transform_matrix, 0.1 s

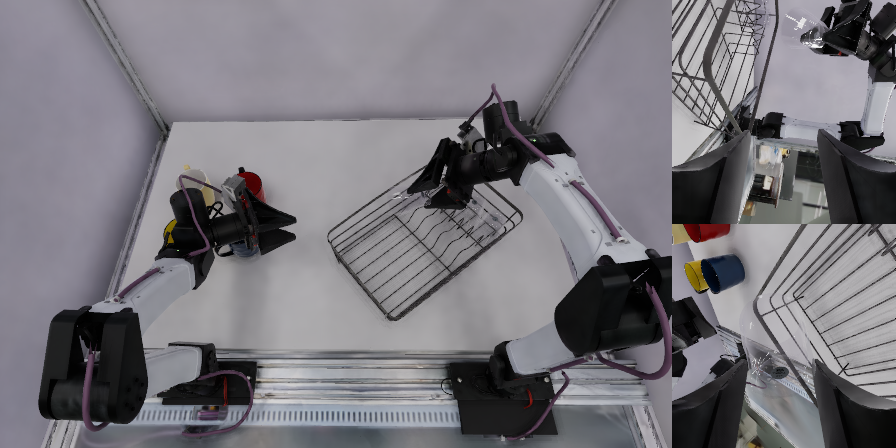R 322 -141 231, 32 64 -70, -15 -69 -70, 52. L 261 126 208, 40 -90 -15, 9 -13 99, 52. Camera -113 13 858, 50 3 -86, 1 -100 -3
right matrix: 0.937 -0.151 0.316 0.322 -0.328 -0.695 0.640 -0.141 0.123 -0.703 -0.700 0.231; gripper: 0.052
left matrix: 0.911 0.093 0.402 0.261 0.411 -0.126 -0.903 0.126 -0.034 0.988 -0.153 0.208; gripper: 0.052

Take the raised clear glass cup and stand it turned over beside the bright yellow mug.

right matrix: 0.945 -0.082 0.316 0.314 -0.310 -0.526 0.792 -0.104 0.101 -0.847 -0.523 0.253; gripper: 0.011
left matrix: 0.931 0.014 0.365 0.253 0.365 -0.005 -0.931 0.105 -0.011 1.000 -0.010 0.229; gripper: 0.053
